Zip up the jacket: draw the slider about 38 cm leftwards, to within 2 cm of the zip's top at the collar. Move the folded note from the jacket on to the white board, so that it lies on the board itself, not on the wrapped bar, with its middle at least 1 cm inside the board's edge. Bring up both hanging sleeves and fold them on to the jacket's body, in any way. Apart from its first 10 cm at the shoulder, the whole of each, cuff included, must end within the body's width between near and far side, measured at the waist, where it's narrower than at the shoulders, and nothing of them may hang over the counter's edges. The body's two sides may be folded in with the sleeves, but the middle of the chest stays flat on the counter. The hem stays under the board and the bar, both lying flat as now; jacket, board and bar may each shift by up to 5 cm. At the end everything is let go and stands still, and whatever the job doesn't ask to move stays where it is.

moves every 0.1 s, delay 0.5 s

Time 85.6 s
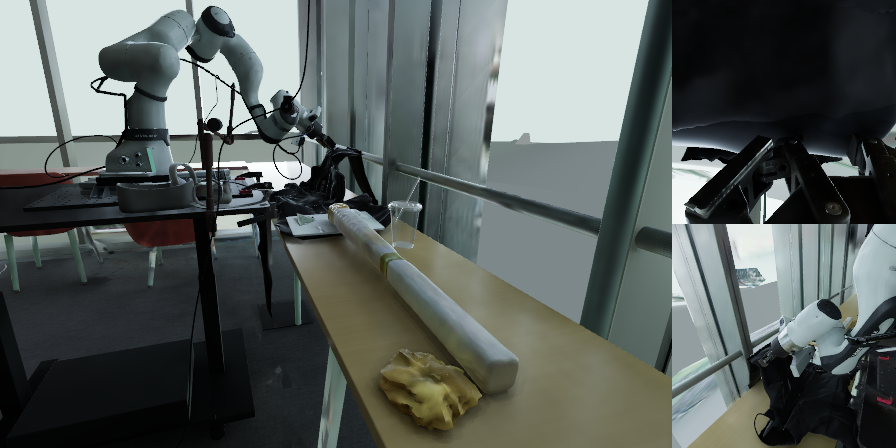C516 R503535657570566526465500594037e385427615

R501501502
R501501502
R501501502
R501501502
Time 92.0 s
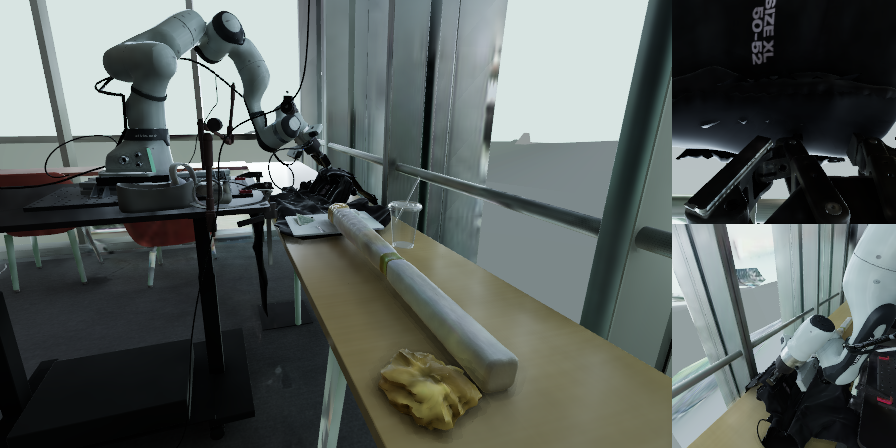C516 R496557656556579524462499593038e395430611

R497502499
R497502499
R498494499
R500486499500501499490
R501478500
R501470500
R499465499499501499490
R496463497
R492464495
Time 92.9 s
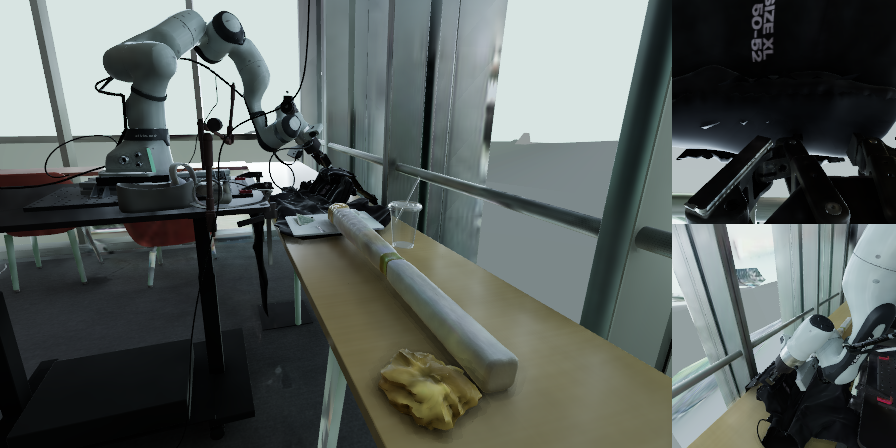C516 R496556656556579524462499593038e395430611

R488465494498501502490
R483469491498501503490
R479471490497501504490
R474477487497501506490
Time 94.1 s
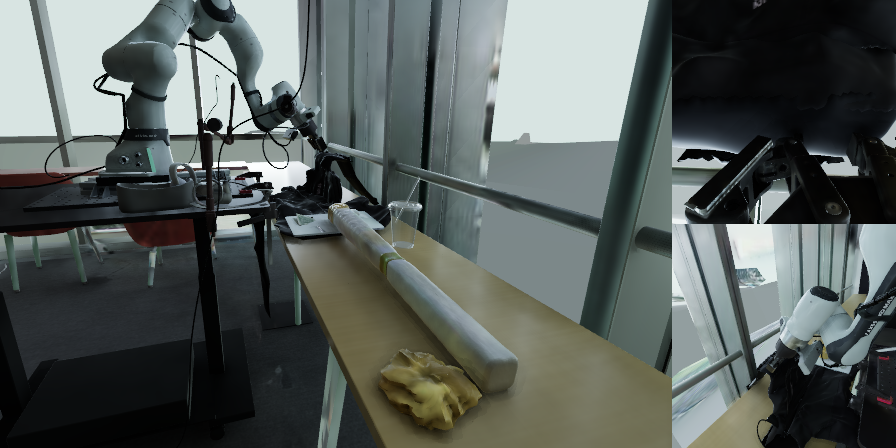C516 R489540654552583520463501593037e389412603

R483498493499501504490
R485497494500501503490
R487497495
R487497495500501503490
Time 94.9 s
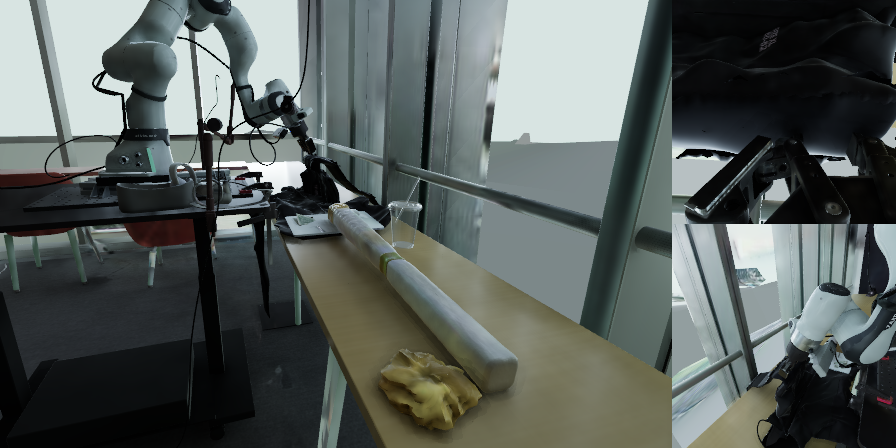C516 R478543649545588517463501593037e387407600

R493494499
R495494499
R495493500
R496493500
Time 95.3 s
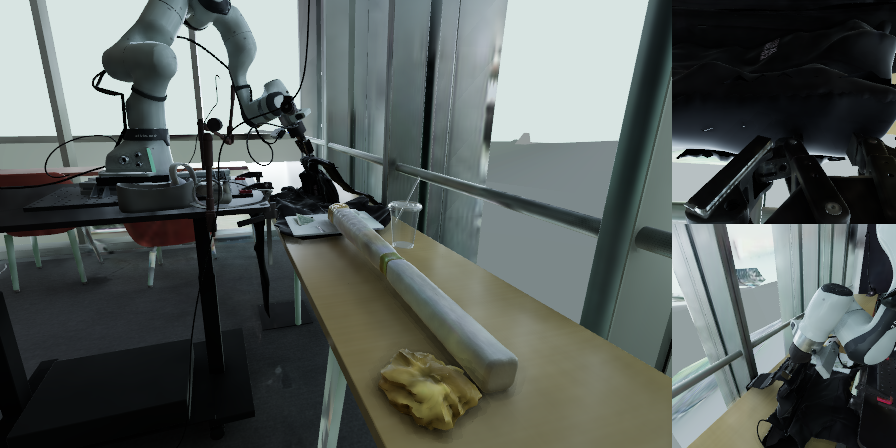C516 R475544648543589516463501593037e387406600

R496494500
R497495500
R498497501
hold
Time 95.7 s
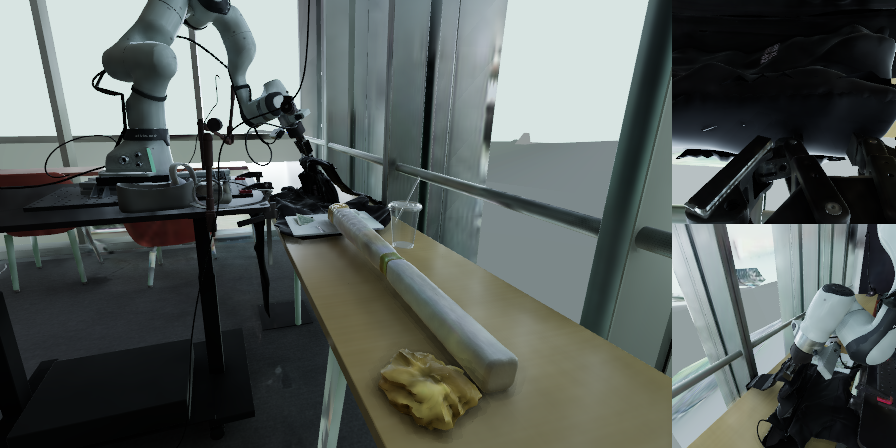C516 R475544648542589516463501593037e386406599

hold
hold
hold
hold
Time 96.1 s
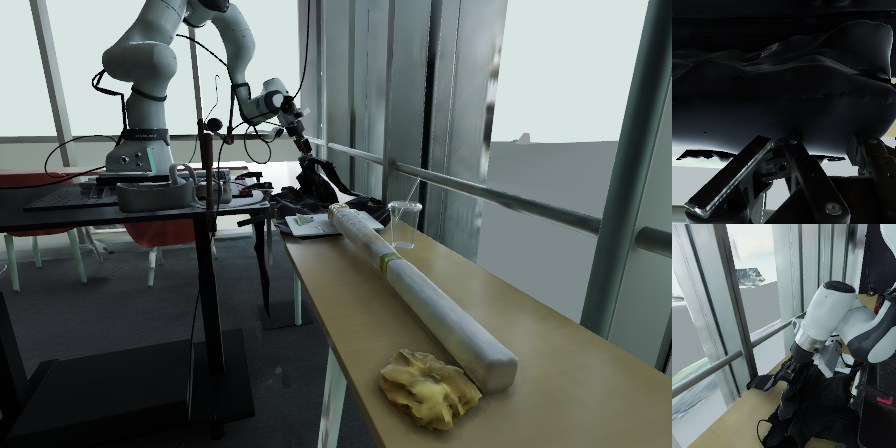C516 R474542647542589516463501593037e386405598

hold
hold
hold
hold
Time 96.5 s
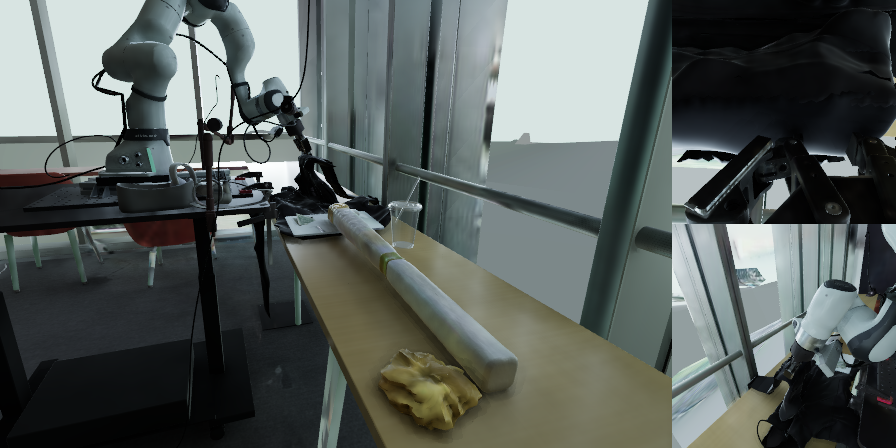C516 R473542647542589516463500593037e386404598

hold
R499508500
R498514500
R497520499
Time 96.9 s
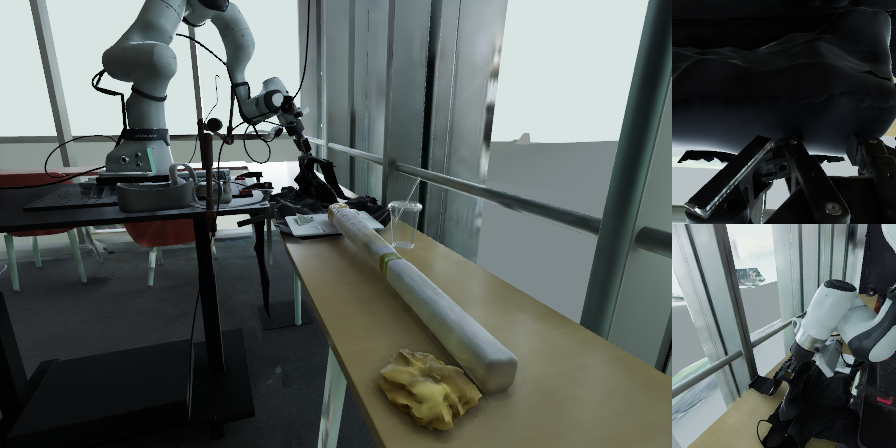C516 R473542648542589516463500593037e386404598

R496526499
R497531499
R498536501
R501537501
R504537502
R509536503500499497490
R511536503499500497490
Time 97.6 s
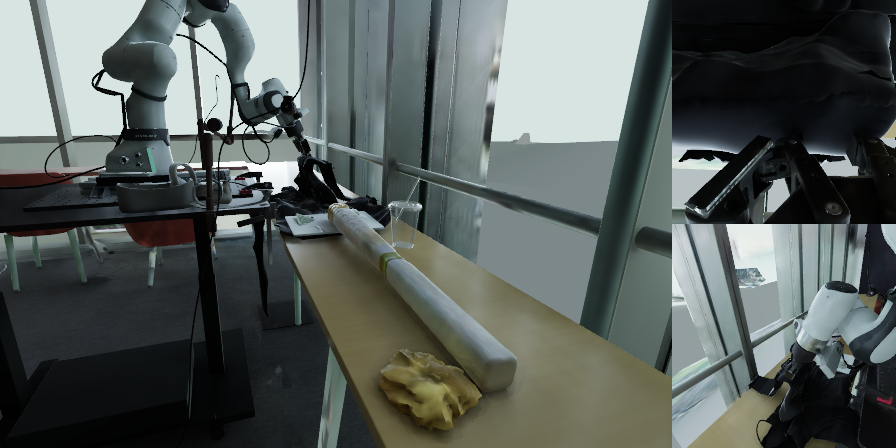C516 R472544647541590516464499593038e386405599

R510539502
R508542501498500498490
R507542501
R506540500
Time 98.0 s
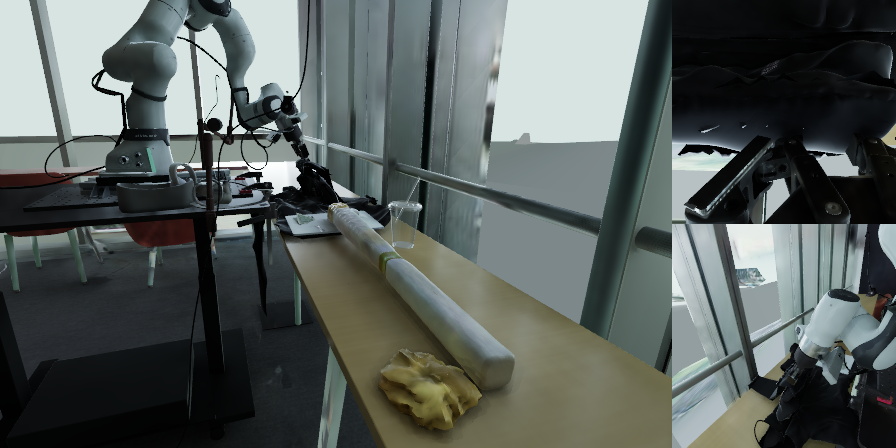C516 R471548647542589518464498593038e387408601

R505538500498500499490
R506534500
R505529499
R503526499
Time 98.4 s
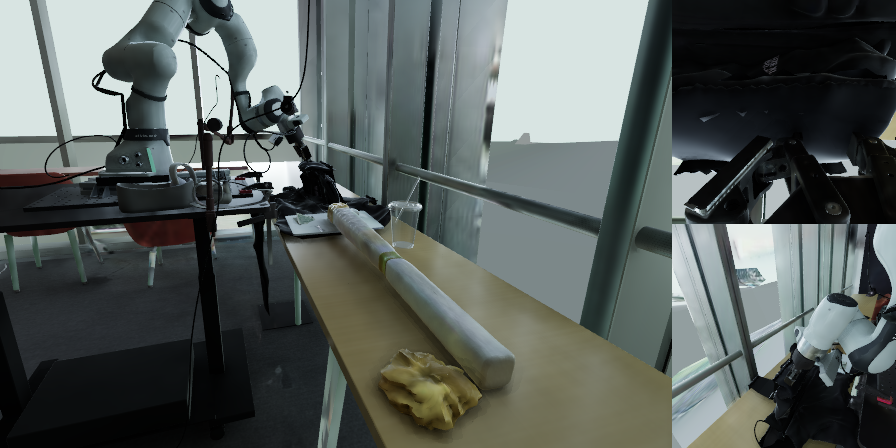C516 R474551648544588519464498593038e388412603

R501523498
R500522498
R499522498
R499522497
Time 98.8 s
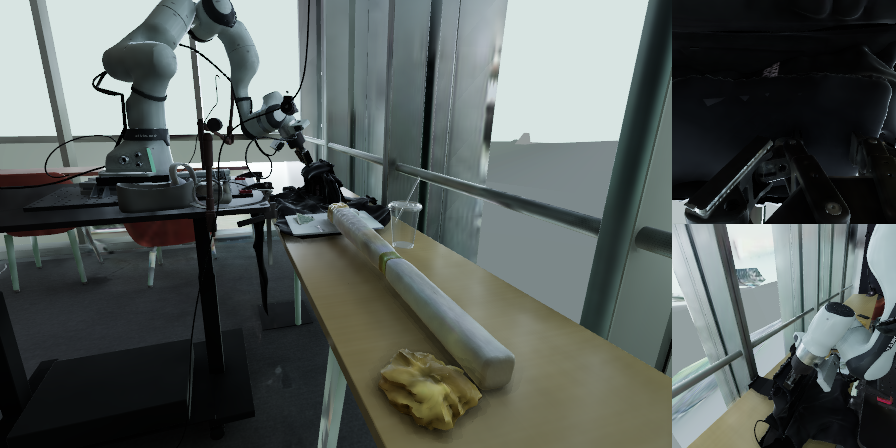C516 R475555649544588519464498593038e390415605

R498522497
R498521497
R498521497497499500490
R498521496497499500490
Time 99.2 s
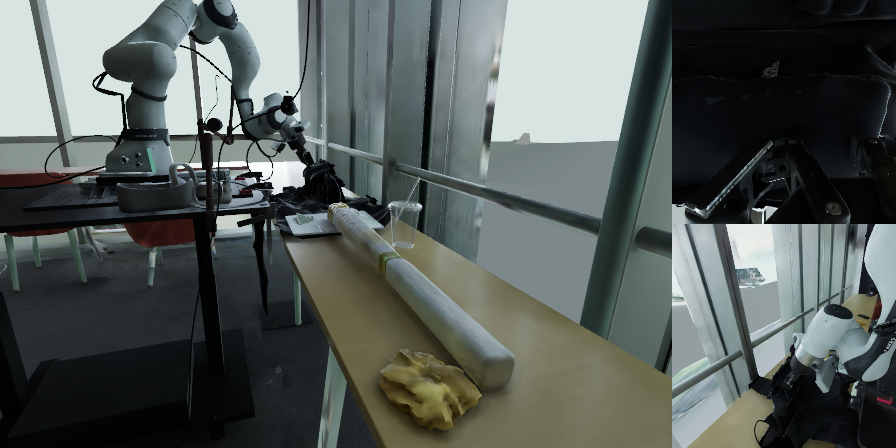C516 R476555649545588519465498594038e390416606

R499521496497499500490
R499521497497499500490
R499521497497499499490
R499521497497499499490
R499520496497499499490
R498520496497499500490
R498520496497499500490
R498519496497499500490
R498519497497499500490
R498519497497499500490
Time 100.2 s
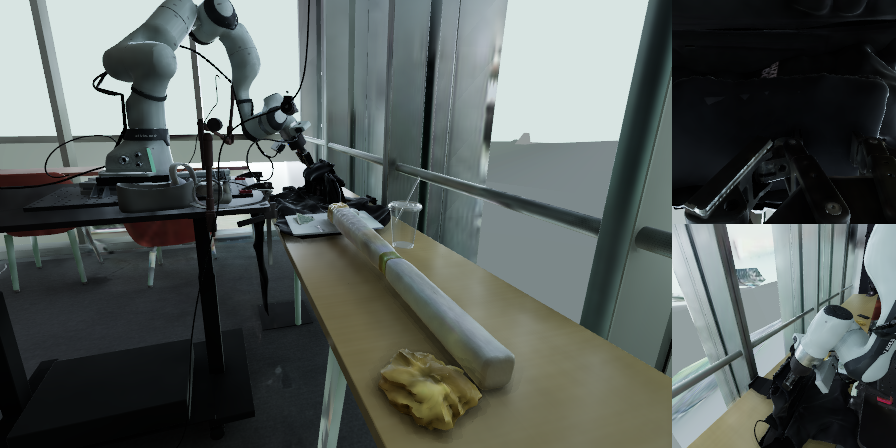C516 R476556649545587519465498594038e390417606

R498519497497499500490
R498519497497499500490
R498519497497499500490
R498519497497499500490
R498519497497499500490
R499519497497499500490
R499519497497499500490
R497511497497499500490
R496504497497499500490
R495496496497499501490
R494489496497499501490
R493481496496498501490
R492475495496498501490
R490470493497498502490
R488468492497498502490
R482475489497498503490
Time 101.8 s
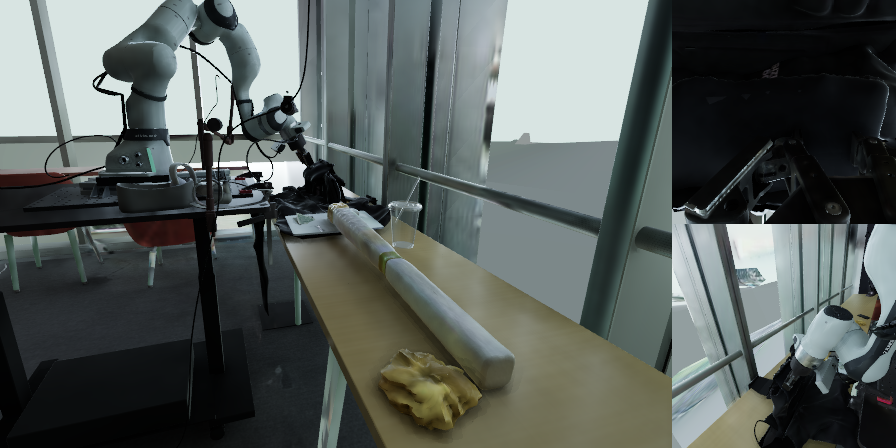C516 R476556649544588519465498594038e390416606

R476483486496498504490
R471495485496498504490
R470504484496498504490
R471509485496498504490
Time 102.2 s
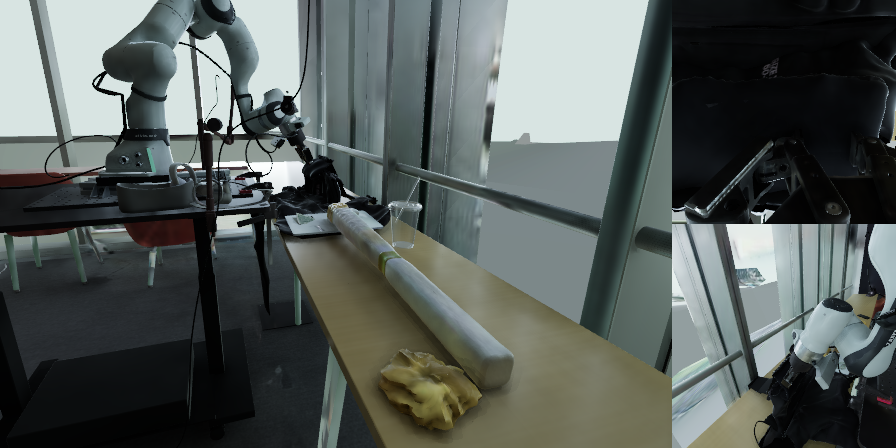C516 R475549650543588518465498594037e388411603

R473512486496498504490
R475512487496498503490
R478512488497498503490
R479513489497498503490
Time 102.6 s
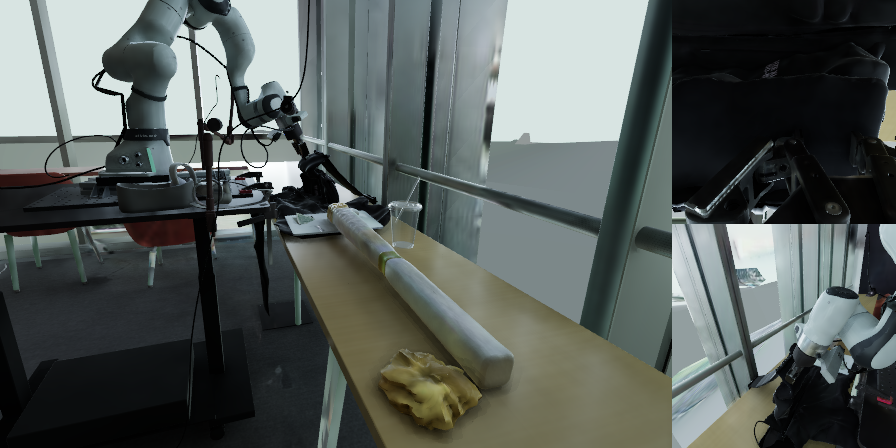C516 R469547647540590517465498594037e386406600

R481514489497498503490
R484514490498499502490
R487515491
R492511494
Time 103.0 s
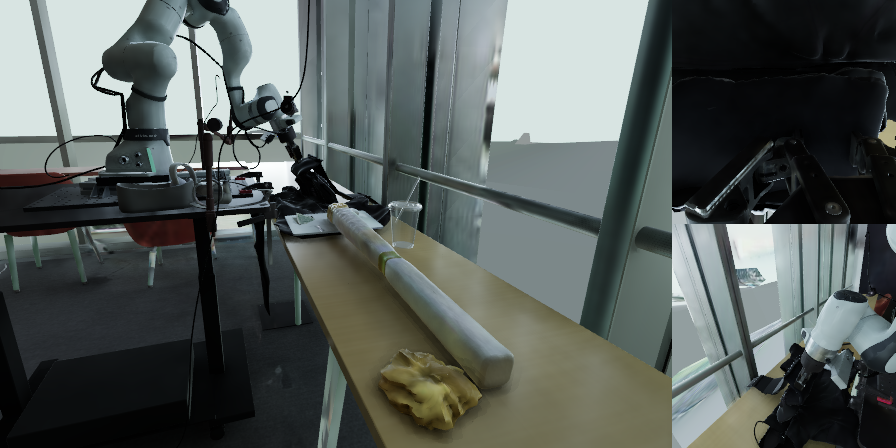C516 R462551644536592514465499594037e385405600

R495512495499499500490
R497512496
R497512496
R499510497
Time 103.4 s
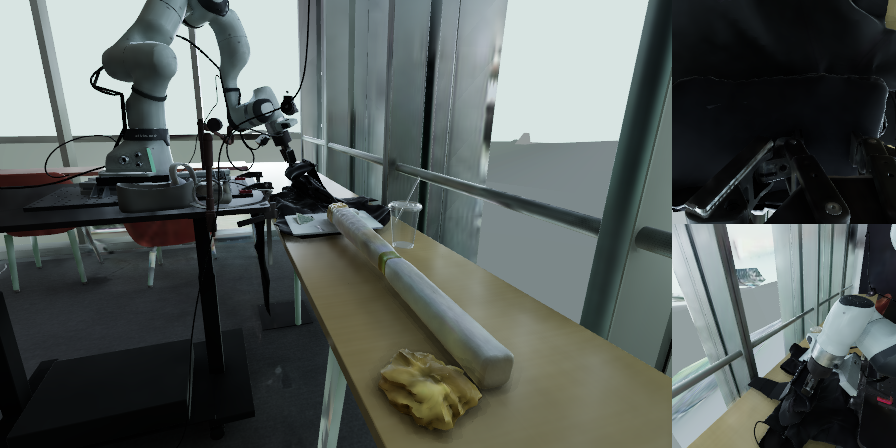C516 R456555642532594513465500594037e385406600

R500510497
R500510498
R500511497
R499511497
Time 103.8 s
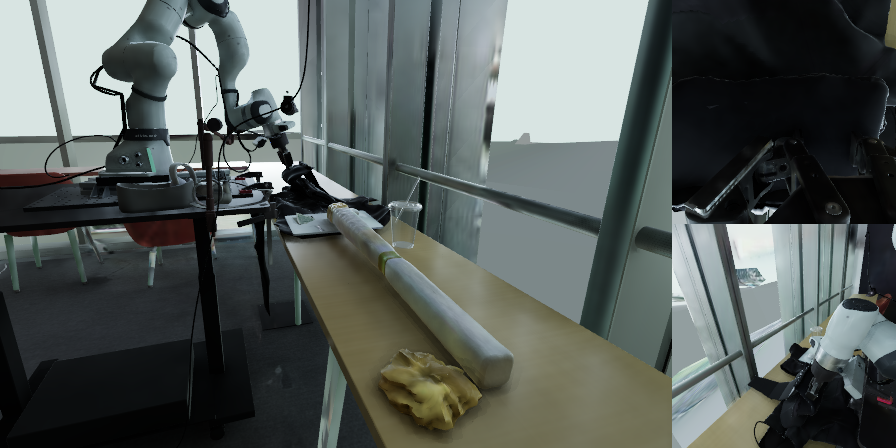C516 R453557641531594512465500594037e385406600

R501509498
R502507499
R503505500
R504503500
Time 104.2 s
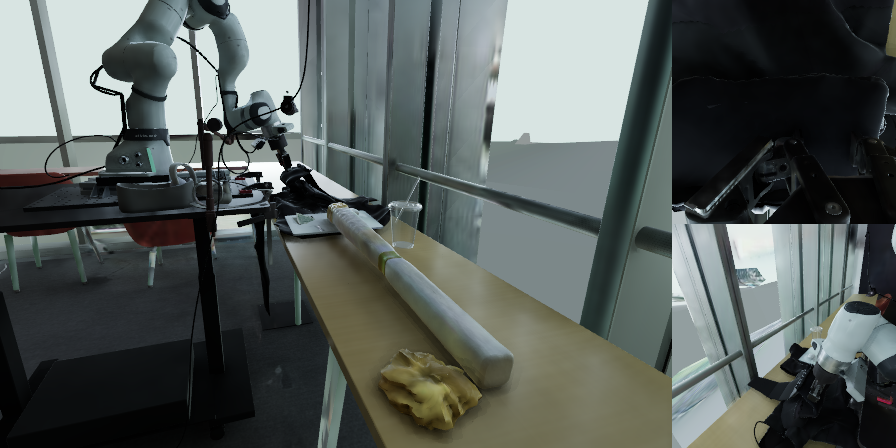C516 R452559640530595512465500594037e385407601

R504503500
R504503500
R504503499
R504502499
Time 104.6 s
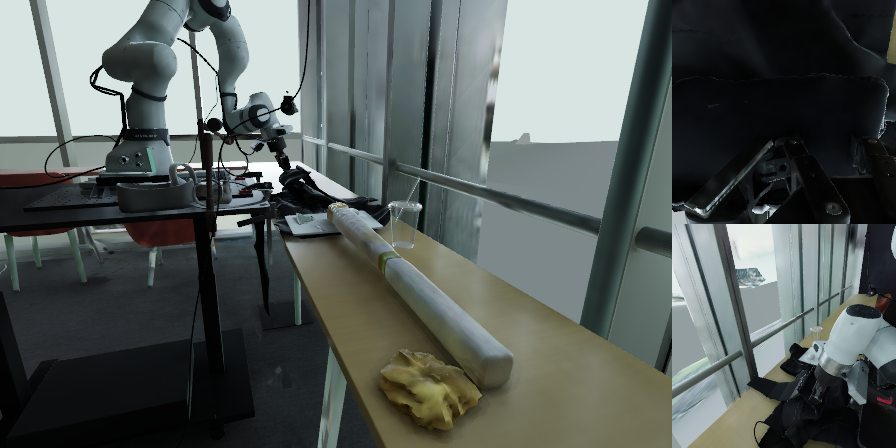C516 R451561639530595512465500594037e385408602

R505501498
R505500498
R504499498
R504499498
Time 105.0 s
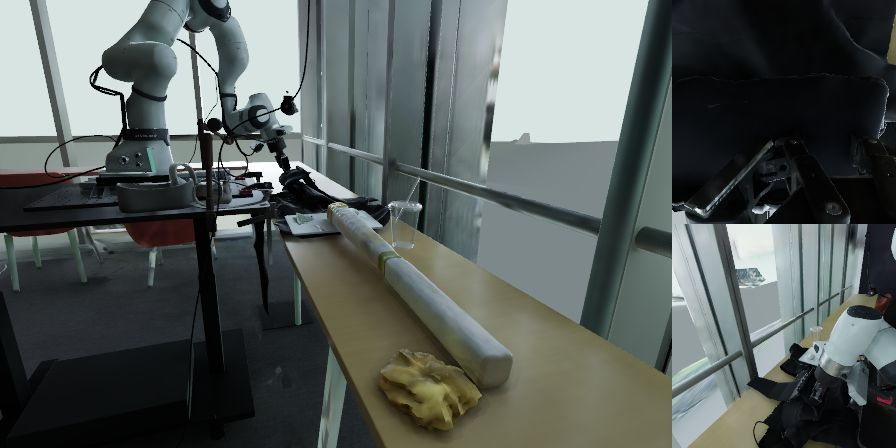C516 R451561640531594513465499594037e385409603

R503500498
R503500497
R502501497
R501501496
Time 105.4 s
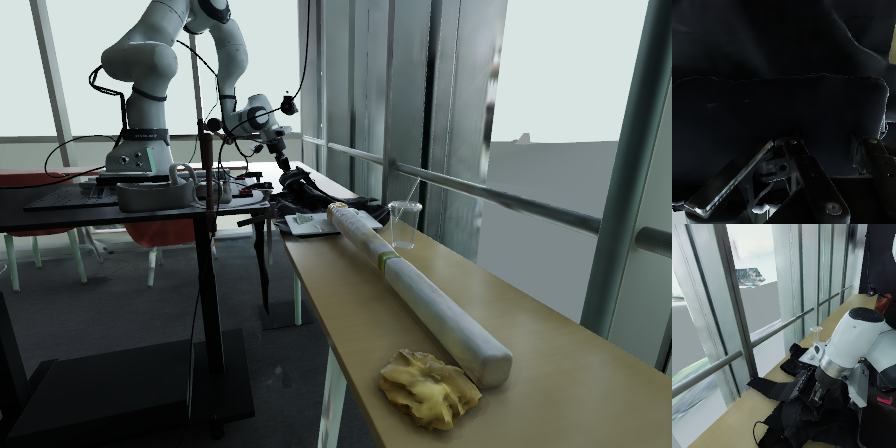C516 R451561640532594513465499594037e384410604

R501501496
R500501496
R500501496
R506498499498500502490
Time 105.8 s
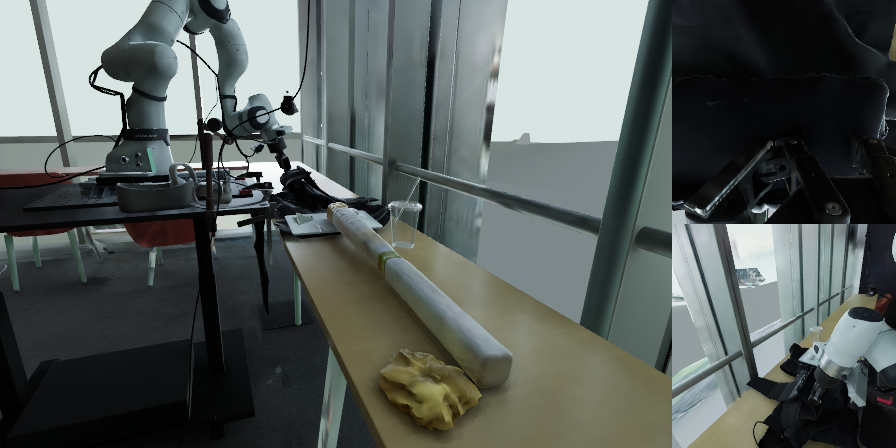C516 R452561640533594513464500593037e384410604

R512494501498500503490
R517491504498500504490
R520488506499500505490
R522488506498500505490
R522488506498500506490
R521491506498500507490
